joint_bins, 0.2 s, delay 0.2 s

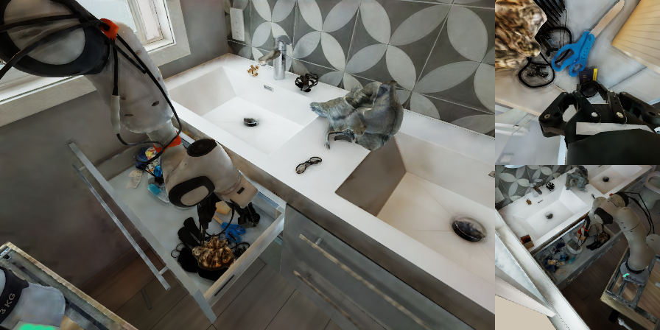R joints -10 52 -10 -125 24 191 23, 493 -270 -237, 16 -28 -95, 89 46 2, 46. Camera 101 -487 447, 62 35 -70, 44 -89 -5

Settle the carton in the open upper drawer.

128 103 129 110 122 120 123 15
